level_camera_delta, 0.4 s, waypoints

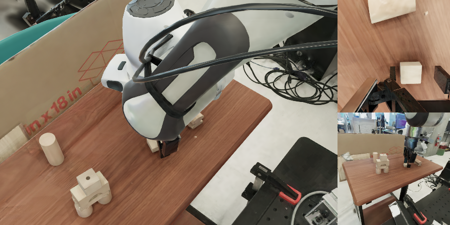R -22 730 487, 2 100 -1, 43 -2 -90, 60. Camera 749, 0 79 61, 100 0 0

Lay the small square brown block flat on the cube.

R496504503502500502499
